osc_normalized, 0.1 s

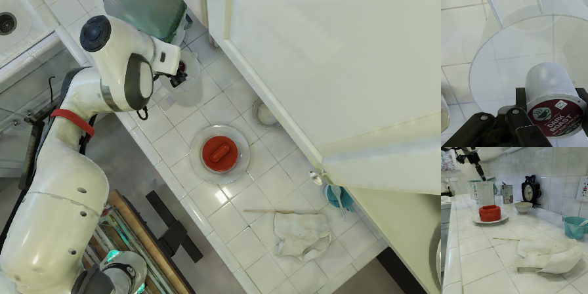R 591 371 219, 34 -6 -94, 17 99 0, 43. Camera 485 52 1015, 7 8 -99, 77 -63 0

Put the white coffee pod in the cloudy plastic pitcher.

[0.000, 0.000, 0.000, 0.000, 0.000, 0.000, 0.92]
